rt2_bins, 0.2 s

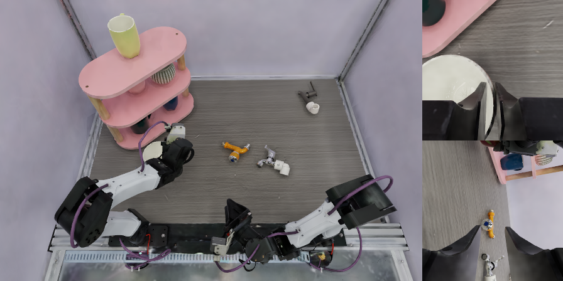R 65 -4 133, 69 70 -17, 34 -11 94, 31. L 294 201 96, 83 16 -53, 6 -98 -20, 9. Camera -198 32 991, 52 2 -86, 0 -100 -2

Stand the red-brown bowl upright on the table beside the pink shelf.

0 128 128 128 128 128 128 161 128 126 118 127 128 127 255
